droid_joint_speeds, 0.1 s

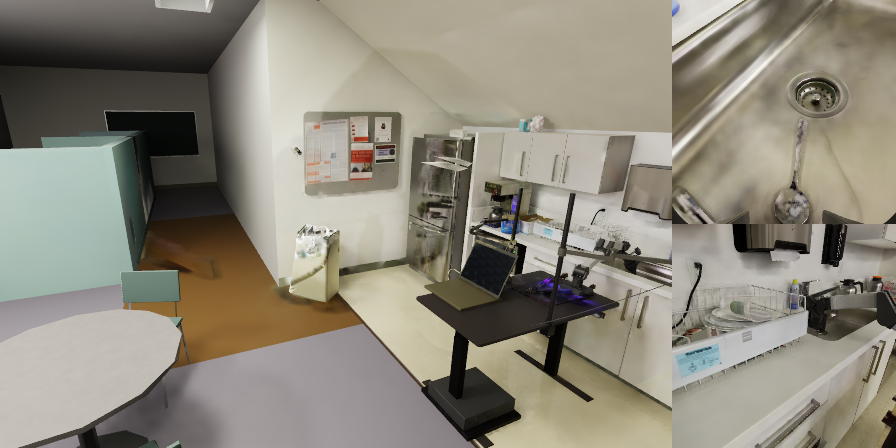R joints 7 158 145 -44 44 52, 621 -13 -60, 48 -64 -60, -83 -56 -7, 62. Camera -2455 -1492 1067, 37 88 -28, 92 -39 0

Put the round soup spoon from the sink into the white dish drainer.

[0.02, 0.12, -0.21, 0.35, 0.22, 0.03, 0.14]
